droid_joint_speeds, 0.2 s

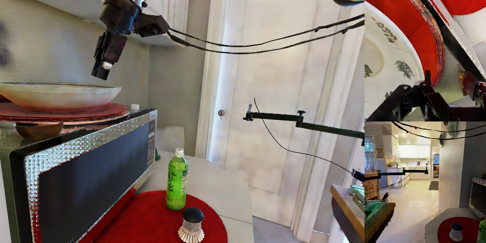R joints -4 34 13 -71 5 119 -52, 779 121 428, 22 22 -95, -82 57 -5, 48. Camera 440 497 428, 31 -93 -21, -94 -33 7

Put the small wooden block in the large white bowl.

[0.10, 0.11, 0.05, 0.10, -0.01, -0.01, -0.04, 0.46]
